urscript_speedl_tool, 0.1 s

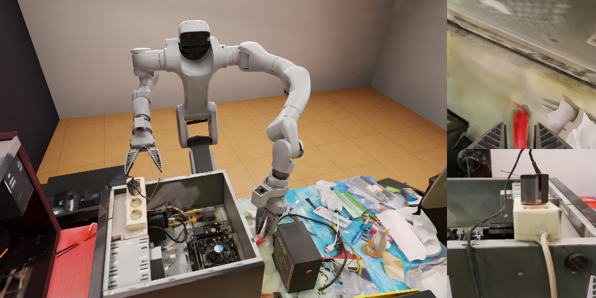R -306 712 888, 18 35 -92, -98 0 -20, 119. L 139 850 704, -19 96 -19, -62 3 78, 25. Base. Camera 896, 0 56 83, 100 0 0

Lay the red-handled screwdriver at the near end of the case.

speedl(in_tool([0.000, 0.000, 0.000, 0.00, 0.00, 0.00]), a=5) # right
rq_move(3) # right
speedl(in_tool([0.005, 0.005, 0.075, 0.00, 0.00, 0.00]), a=5) # left
rq_move(197) # left
set_base([0.000, 0.000, 0.00])
